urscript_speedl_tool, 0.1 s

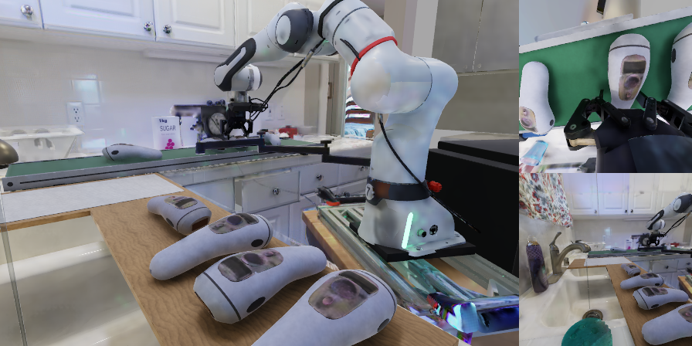R -100 169 1326, -4 100 8, -90 0 -43, 76. Camera 237, 0 22 97, 100 0 0

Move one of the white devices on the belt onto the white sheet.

speedl(in_tool([0.000, 0.000, 0.000, 0.00, 0.00, 0.00]), a=5)
rq_move(150)
